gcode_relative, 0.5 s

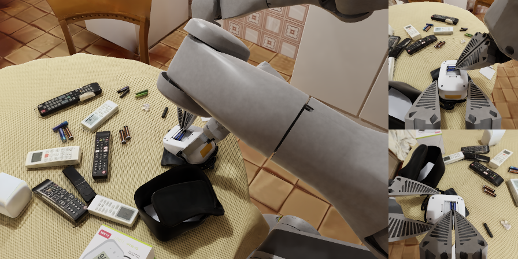R 590 -23 67, -10 42 -90, 99 9 -8, 4. L 527 -7 63, 50 5 -86, 10 -99 0, 93. Camera 90 507 865, 44 -50 -75, -75 -66 0

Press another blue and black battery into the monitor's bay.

T1 G91 G1 X-3.8 Y1.9 Z-8.2 A0.0 B0.0 C0.0 S0.0
T2 G91 G1 X0.0 Y0.0 Z0.0 A0.0 B0.0 C0.0 S52.6
